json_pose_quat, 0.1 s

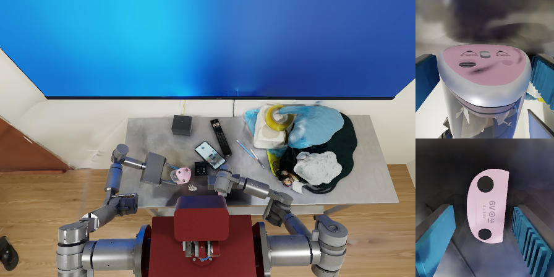R 309 -98 22, 0 0 -100, -2 100 0, 48. L 380 135 34, -13 -85 -51, 99 -16 3, 72. Camera -36 -6 1311, 44 -2 -90, -2 -100 1
{"right": {"position": [0.309, -0.098, 0.022], "rotation": [0.001, -0.011, 1.000, -0.001], "gripper": 0.048}, "left": {"position": [0.380, 0.135, 0.034], "rotation": [0.330, 0.665, 0.557, -0.371], "gripper": 0.072}}

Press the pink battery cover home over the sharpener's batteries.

{"right": {"position": [0.308, -0.098, 0.014], "rotation": [0.001, -0.013, 1.000, -0.002]}, "left": {"position": [0.378, 0.136, 0.033], "rotation": [0.325, 0.667, 0.559, -0.371], "gripper": 0.031}}
